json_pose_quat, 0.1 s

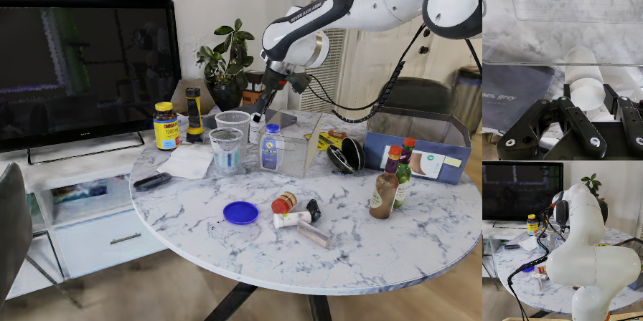R 860 -64 126, 29 16 -94, -50 87 0, 46. Camera 152 596 460, 69 -56 -46, -63 -77 1
{"arm": {"position": [0.860, -0.064, 0.126], "rotation": [0.165, -0.253, 0.952, 0.042], "gripper": 0.046}}

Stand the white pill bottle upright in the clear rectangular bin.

{"arm": {"position": [0.856, -0.062, 0.192], "rotation": [0.156, -0.248, 0.955, 0.044], "gripper": 0.006}}
